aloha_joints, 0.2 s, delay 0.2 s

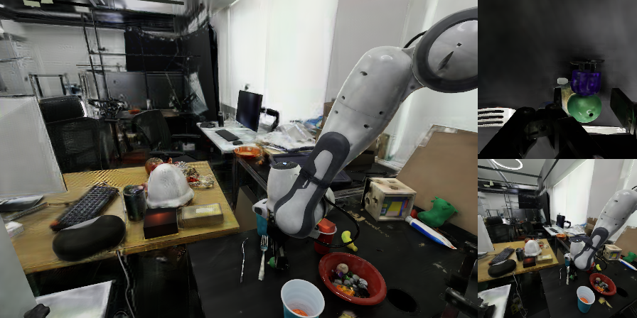R joints 12 64 -2 -99 4 163 -43, 596 102 18, 0 -1 -100, -76 65 -1, 55. Camera 237 577 592, 71 -61 -35, -65 -76 1
[0.215, 1.116, -0.043, -1.723, 0.072, 2.838, -0.749, 0.61]

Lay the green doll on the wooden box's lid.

[0.192, 1.126, -0.025, -1.701, 0.050, 2.821, -0.745, 0.17]
